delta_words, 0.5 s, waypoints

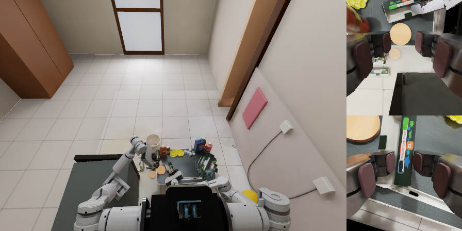R 28 1510 551, -1 84 54, 89 -24 39, 41. L -133 1352 573, 28 96 2, 6 1 -100, 57. Camera 1549, 1 76 65, 100 -2 0

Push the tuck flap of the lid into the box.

R tipaway 0 close 2 L right 1 down 1 near 3 tipaway 0 close 1
